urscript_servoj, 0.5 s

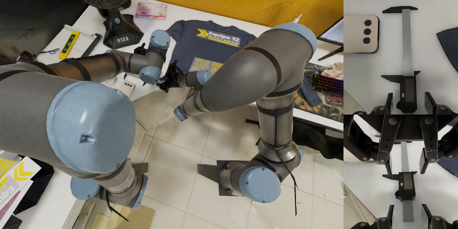R joints -51 -133 -121 33 114 -20, 517 88 24, 27 76 -59, 94 -34 0, 40. L joints -101 -111 -110 -46 108 -81, 537 145 56, 10 29 -95, 94 -34 0, 46. Camera 73 1 759, 31 1 -95, 2 -100 -1
servoj([-0.8855, -2.3143, -2.1131, 0.5744, 1.9965, -0.3425]) # right
rq_move(139) # right
servoj([-1.7712, -1.9441, -1.9286, -0.7967, 1.8797, -1.4203]) # left
rq_move(122) # left

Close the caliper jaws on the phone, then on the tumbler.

servoj([-0.8878, -2.3216, -2.1140, 0.5910, 2.0010, -0.3402]) # right
rq_move(140) # right
servoj([-1.7739, -1.9546, -1.9314, -0.7849, 1.8793, -1.4229]) # left
rq_move(120) # left
